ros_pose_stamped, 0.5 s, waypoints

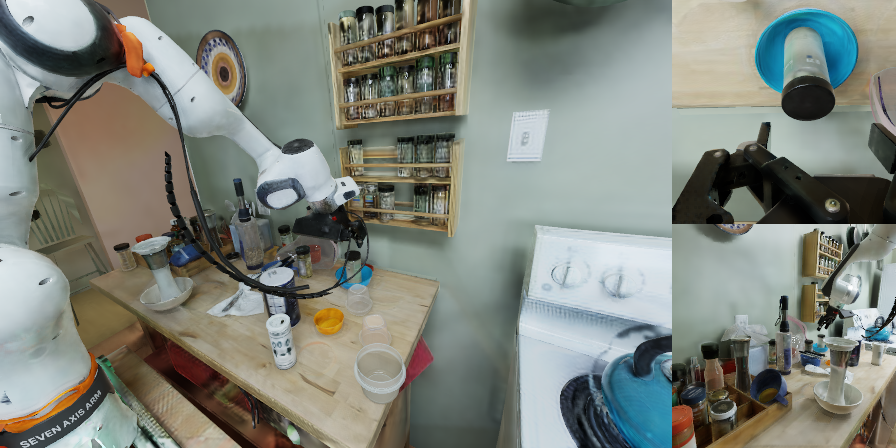R 623 -165 147, 49 -3 -87, 3 100 -2, 80. Camera 8 -547 482, 77 53 -35, 54 -84 -9
pose: {position: {x: 0.6225, y: -0.1648, z: 0.1473}, orientation: {x: 0.012, y: 0.968, z: -0.011, w: 0.251}}
gripper: {position: 0.0805}

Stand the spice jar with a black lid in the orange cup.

pose: {position: {x: 0.5989, y: 0.0025, z: 0.1329}, orientation: {x: 0.019, y: 0.970, z: -0.006, w: 0.242}}
gripper: {position: 0.0802}
